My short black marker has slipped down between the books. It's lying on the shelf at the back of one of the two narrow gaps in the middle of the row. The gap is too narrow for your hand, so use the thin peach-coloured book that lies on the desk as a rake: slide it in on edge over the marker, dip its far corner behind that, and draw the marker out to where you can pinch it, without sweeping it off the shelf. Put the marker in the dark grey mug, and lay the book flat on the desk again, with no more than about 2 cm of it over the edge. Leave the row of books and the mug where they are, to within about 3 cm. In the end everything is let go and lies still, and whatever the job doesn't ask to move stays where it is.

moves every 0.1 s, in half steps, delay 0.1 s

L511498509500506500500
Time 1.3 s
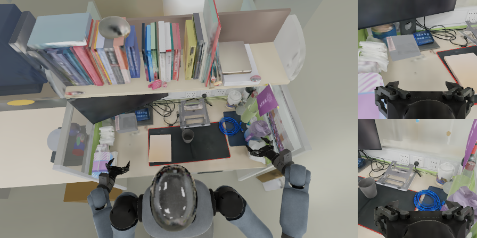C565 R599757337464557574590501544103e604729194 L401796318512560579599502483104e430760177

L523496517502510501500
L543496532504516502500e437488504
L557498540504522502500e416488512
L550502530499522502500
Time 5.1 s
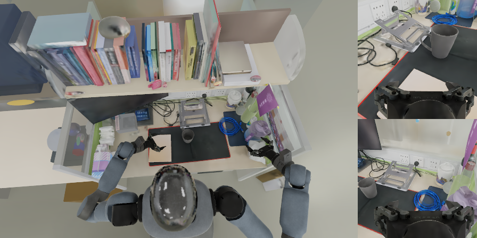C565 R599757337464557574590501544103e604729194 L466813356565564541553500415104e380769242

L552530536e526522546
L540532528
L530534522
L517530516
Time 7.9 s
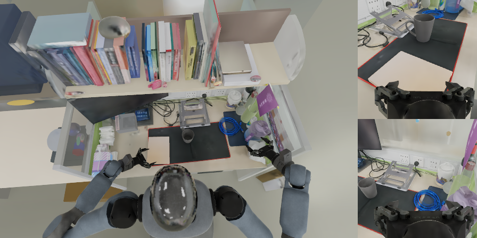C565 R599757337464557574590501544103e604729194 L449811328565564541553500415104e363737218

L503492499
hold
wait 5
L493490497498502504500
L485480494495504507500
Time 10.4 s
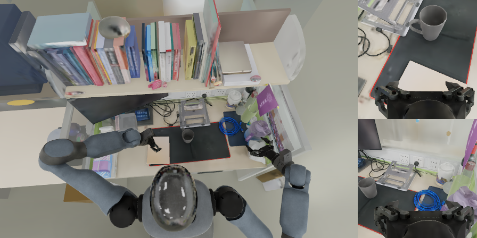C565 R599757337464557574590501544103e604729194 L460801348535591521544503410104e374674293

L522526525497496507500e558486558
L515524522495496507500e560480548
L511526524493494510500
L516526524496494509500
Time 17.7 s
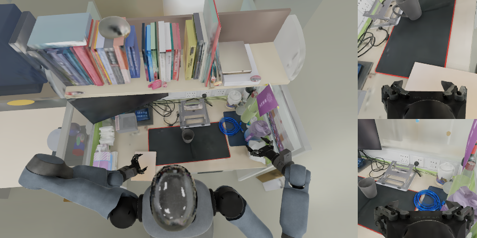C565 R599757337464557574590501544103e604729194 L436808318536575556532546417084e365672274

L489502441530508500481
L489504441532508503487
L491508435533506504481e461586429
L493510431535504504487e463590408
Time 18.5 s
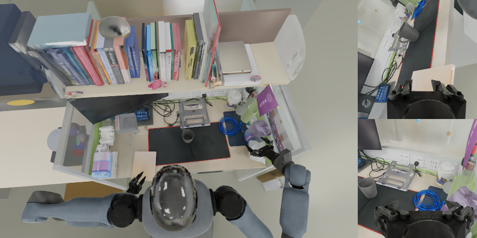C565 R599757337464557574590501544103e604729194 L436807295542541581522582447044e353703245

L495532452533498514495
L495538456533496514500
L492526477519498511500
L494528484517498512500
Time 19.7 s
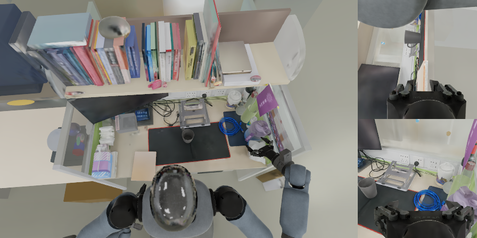C565 R599757337464557574590501544103e604729194 L437819281534504594504600494036e372735199

L499510497505500504500e524512475
L497512497507498505500
L498514495507498505500
L499508497
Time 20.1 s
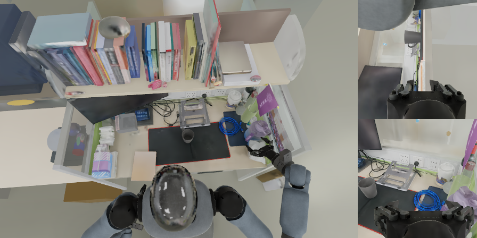C565 R599757337464557574590501544103e604729194 L437821280533501594501600499036e376739195

hold
hold
hold
L505500509
L508500521
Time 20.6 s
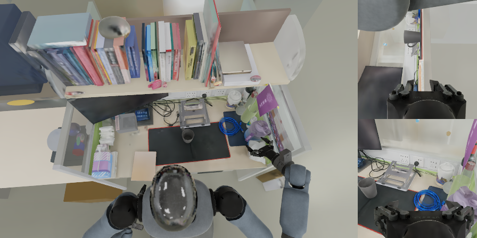C565 R599757337464557574590501544103e604729194 L437822280533500594499600500036e377740195

L514498539500500500491
L520498550501500498491
L520496550501500498488
L519496543501502498493e510514498
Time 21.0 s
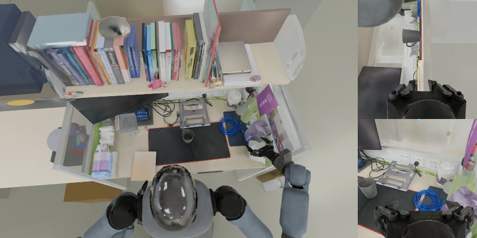C565 R599757337464557574590501544103e604729194 L439823288533500594499600500028e377742196

L513496525e509508495
L503496514502498501476
L501500507500500500477
L502498505500500500487
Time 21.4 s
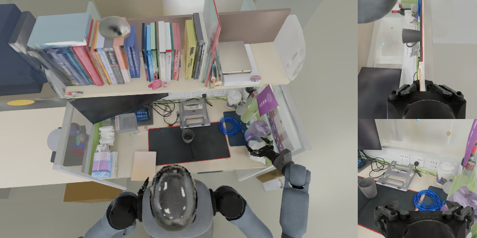C565 R599757337464557574590501544103e604729194 L441822292533500594500600500012e379744196

L501500503500500500489
L499498502500500500489
L500496500500500500489
L501480498
L499464497
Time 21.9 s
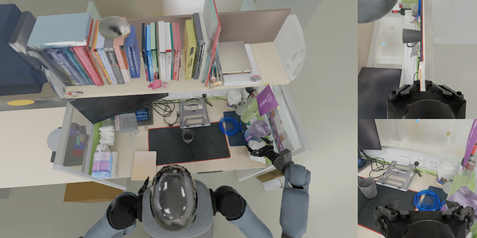C565 R599757337464557574590501544103e604729194 L442822293533500594500600500012e378744196

L501458498
L503462499
L503476499
L502488501
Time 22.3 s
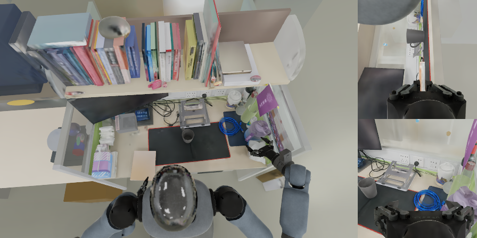C565 R599757337464557574590501544103e604729194 L442816292534500594500600500012e375739196

L499494502
L499494502
L499494502
hold
hold
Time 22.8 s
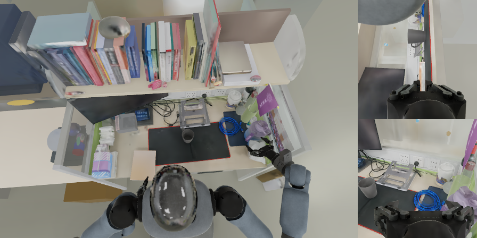C565 R599757337464557574590501544103e604729194 L442815292533500594500600500012e375738197

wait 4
L509488508501506503490
L516476518500510504490
L534450537501520509490
L551430548501528513490
L560412558504532515490
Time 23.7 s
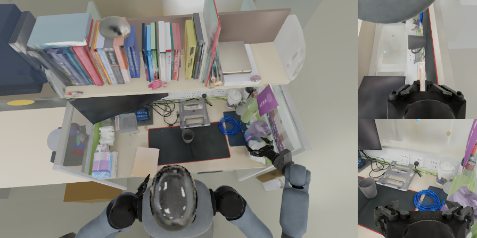C565 R599757337464557574590501544103e604729194 L446809297543503590494600499012e369733203

L564408558507534514490
L565404556508534512490e454438582
L565402556507534514490
L566402550509536515490
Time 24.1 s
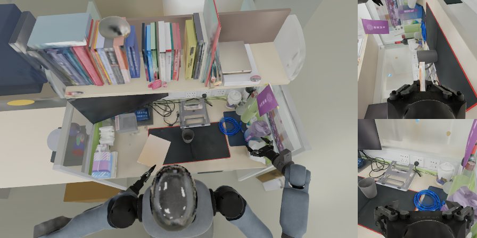C565 R599757337464557574590501544103e604729194 L458792309563507577482598505012e358719221

L564402547512536514490
L563402545512534514490
L564402543512534514490
L564400539513534514490
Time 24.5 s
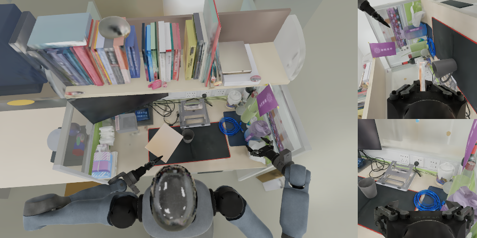C565 R599757337464557574590501544103e604729194 L470774318579511560474595516012e353702241

L558400538514530517490
L556398533514528519490e520404554
L557396529515526520490e526406542
L553396527515522522490
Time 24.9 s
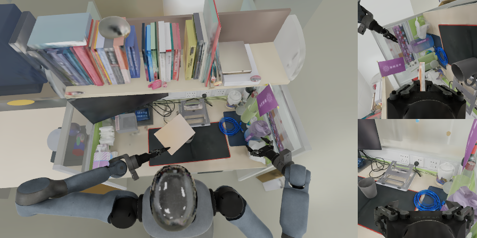C565 R599757337464557574590501544103e604729194 L482754325589518542468590530012e356684253

L550394526513518525490
L544392525513512530490
L542390525515510531490
L537390525514506532490e552408475
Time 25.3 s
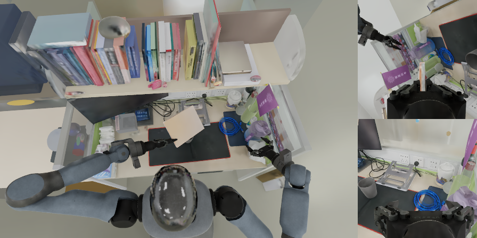C565 R599757337464557574590501544103e604729194 L492733330589532534456580540012e364664255

L532390531515500537490e560408467
L527386533515496537490
L524386534515494537490
L519388537513490536490
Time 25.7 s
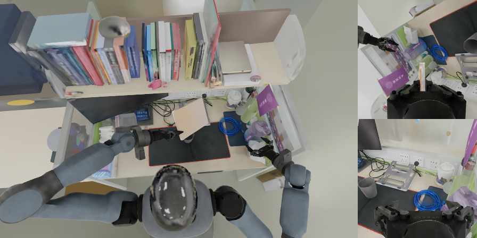C565 R599757337464557574590501544103e604729194 L499714334578553535437563544012e379644249

L516386538513488536490
L514388539515486535490e590442458
L512388538516484533490e586454467
L511390535515482531490
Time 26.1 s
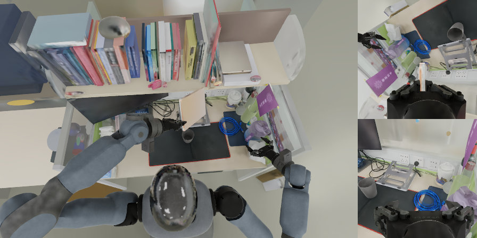C565 R599757337464557574590501544103e604729194 L503695339557569544419541542012e399629240

L509390534516478529490
L505394533517476527490e577474483
L504396530519476526490e561484500
L506404527519476521490
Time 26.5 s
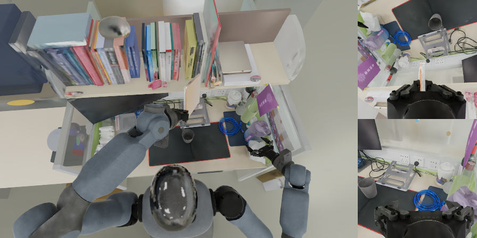C565 R599757337464557574590501544103e604729194 L504678344532575558406517530012e418622234

L502412525519474521490
L495414522523470518490e555492498
L493416521524470515490e538494512
L498430514522474510490
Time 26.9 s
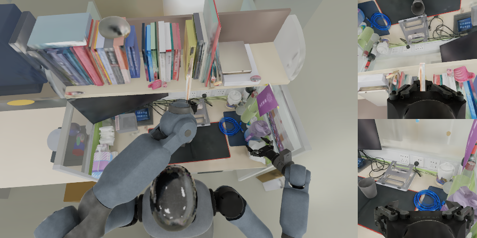C565 R599757337464557574590501544103e604729194 L503665348510571570401500514012e431619233

L494440513522472510490
L491450507517478505490e518498514
L493460506514486504490e489496535
L498478506504494500490
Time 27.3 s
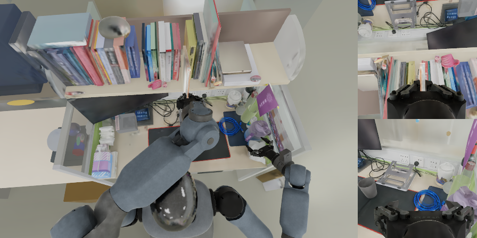C565 R599757337464557574590501544103e604729194 L502654350491560579400492494012e440619234

L499488502
L495488502
L495490502
L495490502
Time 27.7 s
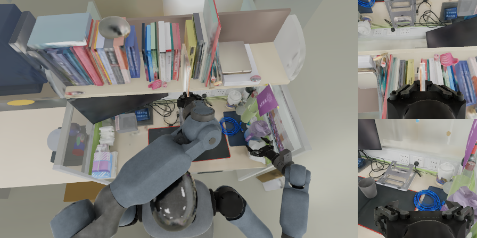C565 R599757337464557574590501544103e604729194 L503653351490560580401493493012e439619237

L495490502
L496492500
L497494501
L497496501
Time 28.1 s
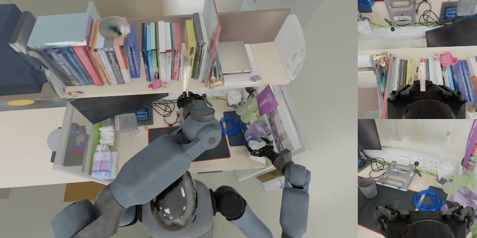C565 R599757337464557574590501544103e604729194 L502652351490560580401493493012e439619237

hold
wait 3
L504500502
L510502502498500499490
L514510517496500500490e496498549
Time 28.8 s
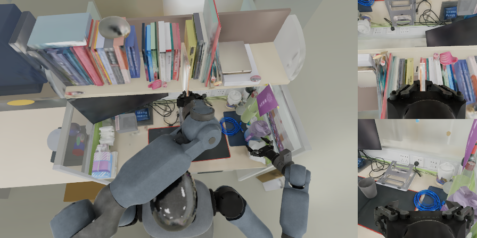C565 R599757337464557574590501544103e604729194 L502652351490559580401493492012e439619238

L517522531494500499490e497498568
L512534549494500498490
L504538556
L499536548
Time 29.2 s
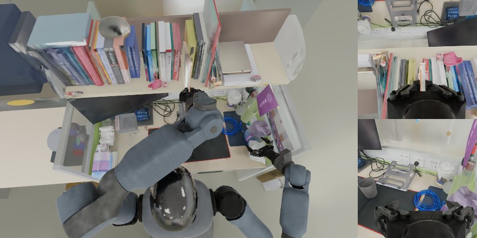C565 R599757337464557574590501544103e604729194 L504656358490561578401493492012e439618248

L495536548e483506560
L496538555502502501490e479508569
L498542549
L499542548504502500490
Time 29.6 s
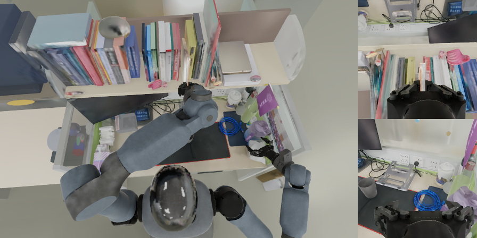C565 R599757337464557574590501544103e604729194 L503662370489560579401493492012e437619258

L498538556511500500490
L495544548507500503490e481516564
L496542549506502502490e473522578
L500544555505502498490
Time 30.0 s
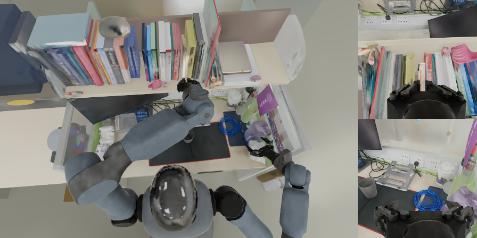C565 R599757337464557574590501544103e604729194 L501669381489554583401492492012e436621267

L501536544504502500490
L496526549504500502490e488522558
L497520562504500500490e484532572
L500520541
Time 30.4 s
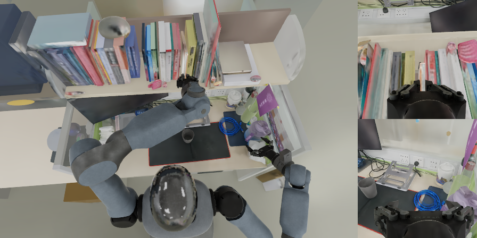C565 R599757337464557574590501544103e604729194 L500674392489551586401492492012e433625278

L500512539501502498490
L500506556504502500490e492528553
L494514559e491536561
L501520544
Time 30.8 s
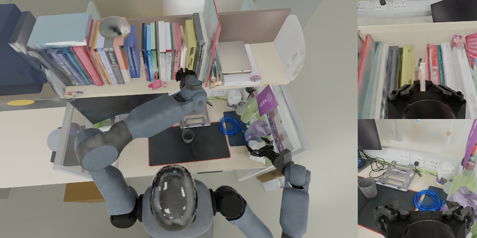C565 R599757337464557574590501544103e604729194 L499677402489549587401492493012e432630287

L503516523
L503522508
L504528500e485522530
L503530497e481526533
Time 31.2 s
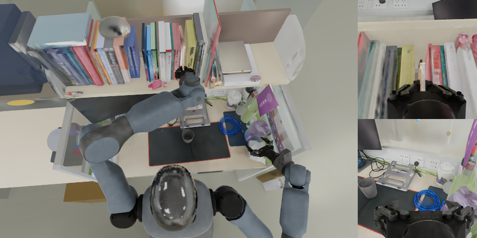C565 R599757337464557574590501544103e604729194 L499679407490549587401493492012e431633292

L506514492488500497490
L508492486481500498490
L508476482476498496490
L510472478471498496490
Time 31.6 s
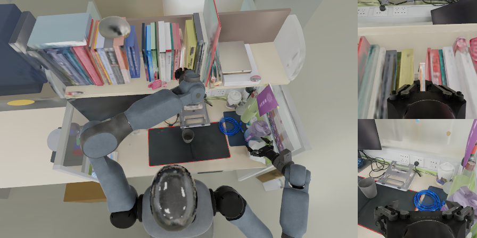C565 R599757337464557574590501544103e604729194 L498681406489555583401492492012e429636296

L511478465480500496490
L509488458489500495490
L508498447
L510504441
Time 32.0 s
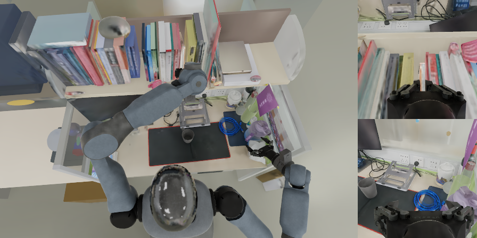C565 R599757337464557574590501544103e604729194 L499677398489567574401493492012e431634295

L510508437e496472455
L510510437e498468449
L505510437
L505510439
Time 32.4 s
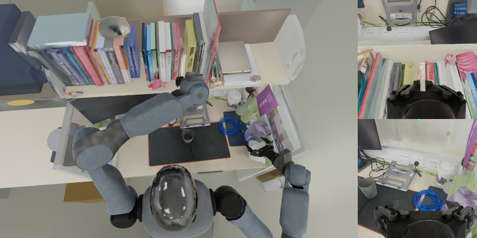C565 R599757337464557574590501544103e604729194 L500677387490567574401494492012e429630287

L507510438
L508512436e499478452
L507512438e502476444
L505510439
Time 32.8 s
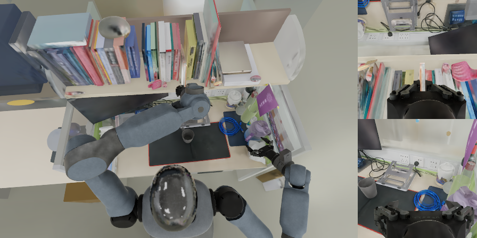C565 R599757337464557574590501544103e604729194 L500678375490567574401494492012e427626279

L505506454
L504500465
L506478476502502501490e510486463
L508460482e515484456
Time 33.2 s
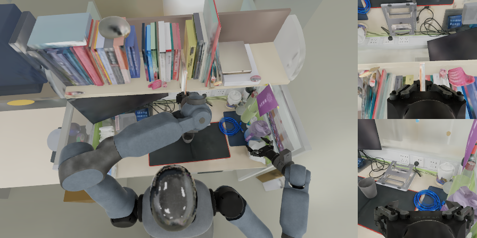C565 R599757337464557574590501544103e604729194 L501678367490567574401493492012e427624273

L510440472506500501490
L509436458506500501490
L515434445506502501490
L514434443507502499490e513486429
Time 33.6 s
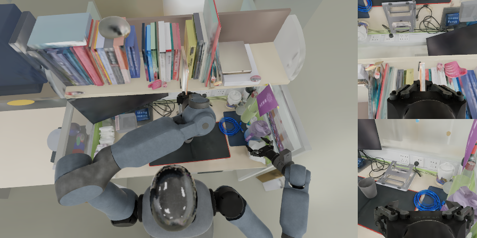C565 R599757337464557574590501544103e604729194 L502667360489564576401492492012e429621264

L506434450507502499490e511486424
L496432459508500501490
L491452475
L494464484
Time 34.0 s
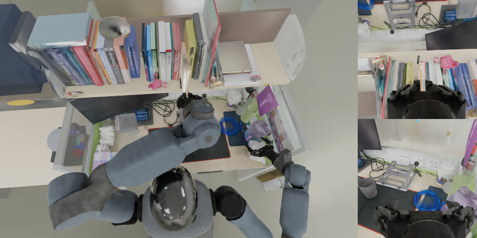C565 R599757337464557574590501544103e604729194 L502655351489561578401492492012e430619252

L497482492e507498468
L502492496e511498470
L503498499
L504502500
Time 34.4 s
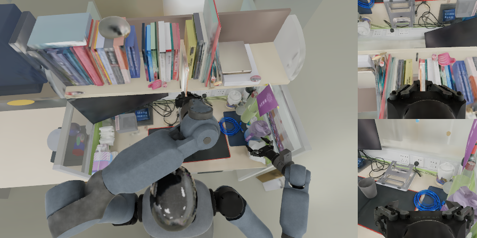C565 R599757337464557574590501544103e604729194 L501651350489561579401493492012e430619248

L505502498
L503502497
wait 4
L499508497500506500490
L497516497496512498490
L488532493490522498490
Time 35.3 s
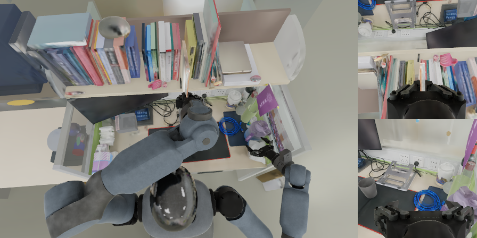C565 R599757337464557574590501544103e604729194 L502652349491561579400493494012e430619248

L486546492486530498490e424516509
L483562488485532495490e410524516
L481566488485532494490
L480574487484530491490
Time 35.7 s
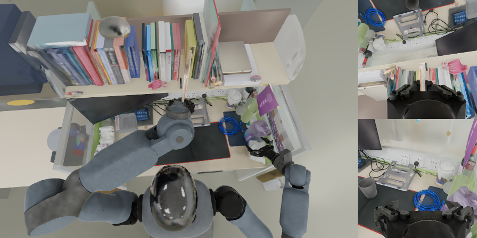C565 R599757337464557574590501544103e604729194 L499661347511568573402497518012e413623250

L481576483486530487490
L486554487491520492490e425544542
L486554487491516492490e429550543
L489562484489520484490
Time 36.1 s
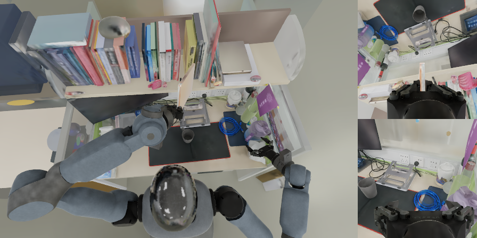C565 R599757337464557574590501544103e604729194 L496673344528572564406506535012e394632257

L482562486488516486490
L483566484490514487490
L483568484492516483490
L480572485490514483490e425586522
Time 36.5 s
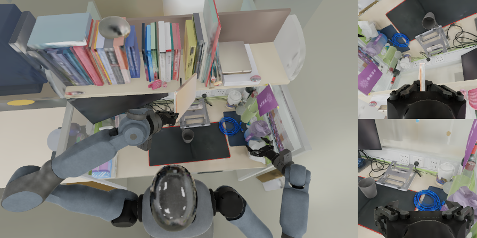C565 R599757337464557574590501544103e604729194 L493684342543571555413518545012e380645261

L482572481489512480490e432590516
L483570479490510478490
L480572481490510478490
L488548486492506488490
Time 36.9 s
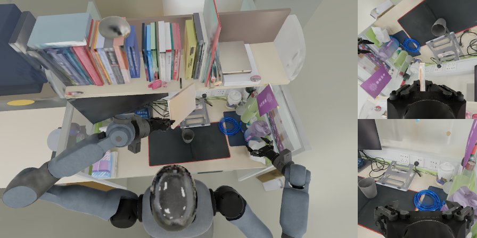C565 R599757337464557574590501544103e604729194 L488698339558567547421534551012e366662263

L487548486492504488490
L483556484493504480490
L478574480488504477490
L490548483491502485490
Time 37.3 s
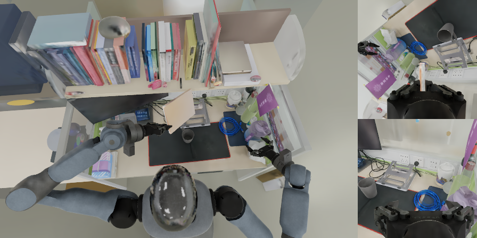C565 R599757337464557574590501544103e604729194 L484708336567561542427545551012e359677259

L487546484491500485490
L483554484492500479490
L476572479488500477490
L488546482491502485490
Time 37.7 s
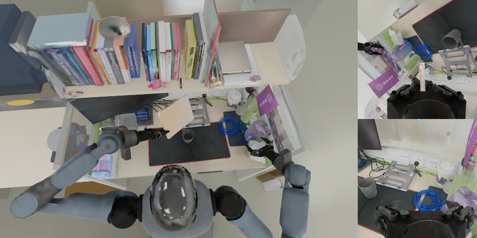C565 R599757337464557574590501544103e604729194 L481719334575554538434557549012e354692251

L488544482491498485490
L482552481492496479490
L475568476488496477490
L488542482491498485490
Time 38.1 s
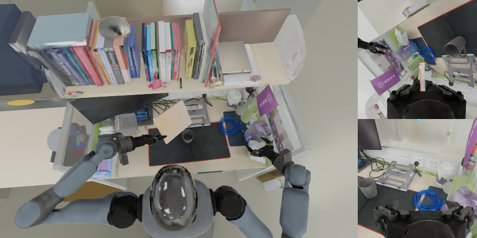C565 R599757337464557574590501544103e604729194 L476729331580547537441567545012e353704240

L488540482491496485490
L483550479492494479490
L475566476488490477490
L487538484491494485490
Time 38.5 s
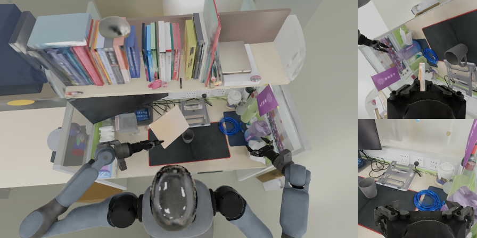C565 R599757337464557574590501544103e604729194 L472740328584539538448576539012e355713228

L488536482491494485490
L481546479493492482490
L471564477488488477490
L485534485491492485490
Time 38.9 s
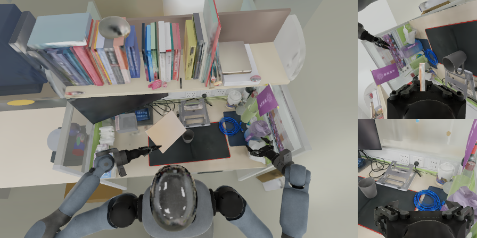C565 R599757337464557574590501544103e604729194 L468749324586531540455583532012e358718216

L485536485492490488490e509482469
L482544477493488482490e513476460
L473566471487486479490
L471564472489482480490
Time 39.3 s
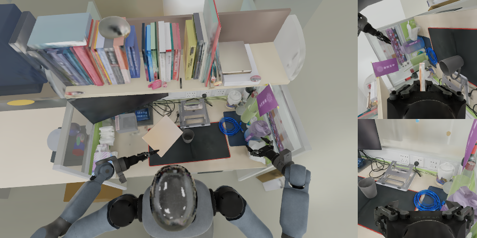C565 R599757337464557574590501544103e604729194 L464759320586523545463589525012e362717208

L472560473490482483490
L475558472490482483490e513490475
L473558471492480483490
L473562467492480483490
